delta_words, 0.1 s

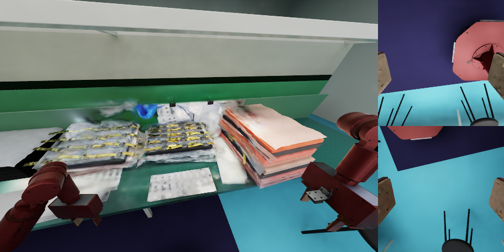R 421 417 126, -3 98 -19, 6 20 98, 74. L -416 585 140, 2 98 -19, 100 -2 1, 74. Base. Head 0 36. Camera 699, 1 57 82, 100 -1 0

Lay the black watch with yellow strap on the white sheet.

R right 0 tipaway 0 L right 0 B509505508
